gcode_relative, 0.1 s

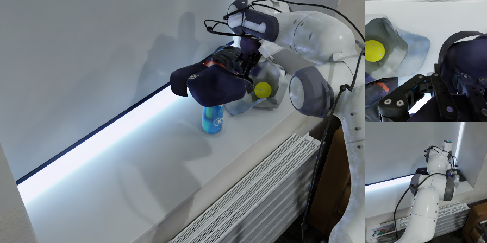R 739 -250 208, 5 11 -99, -18 98 10, 22. Camera -168 588 1081, 63 -41 -66, -55 -84 0

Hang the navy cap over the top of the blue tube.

G91 G1 X0.0 Y0.0 Z0.0 A0.0 B0.0 C0.0 S3.9
